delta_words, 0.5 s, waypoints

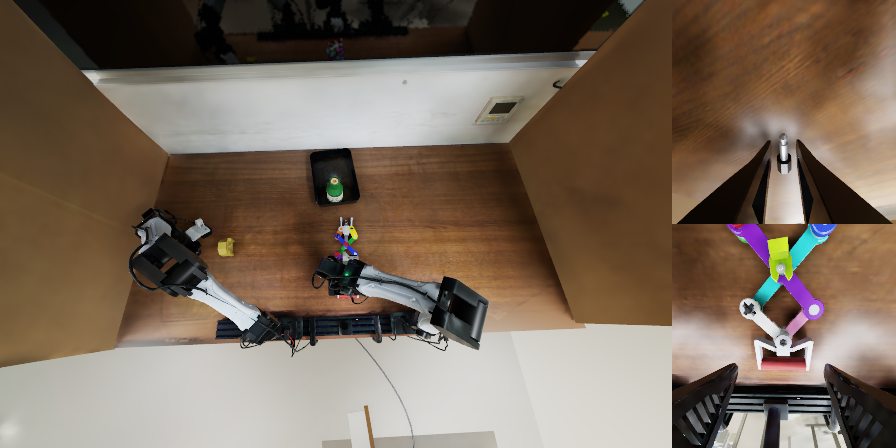R 32 843 98, 1 100 2, 100 -1 1, 88. L -558 895 238, -6 99 -9, 84 0 -55, 26. Camera 910, -1 93 37, 100 1 0

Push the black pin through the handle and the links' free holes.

R up 7 tipaway 1 tipleft 1 close 1 L tipaway 0 open 1
